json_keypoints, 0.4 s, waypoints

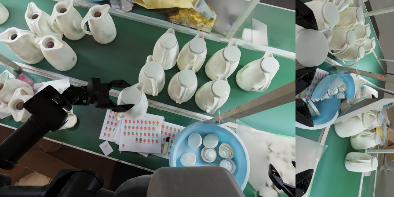R 260 -448 235, 75 31 -59, 36 -93 -4, 92. L 362 211 272, 37 -80 -48, -90 -43 2, 77. Camera 175 95 1035, 24 7 -97, 26 -97 0
{"right": {"points": [170.6, -484.9, 306.1, 240.1, -395.4, 237.4, 280.2, -500.4, 233.2]}, "left": {"points": [317.8, 307.2, 329.4, 318.1, 190.7, 273.0, 405.5, 232.2, 270.7]}}

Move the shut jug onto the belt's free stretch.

{"left": {"points": [325.4, 312.8, 338.0, 335.2, 200.2, 282.0, 405.4, 233.2, 281.7]}}
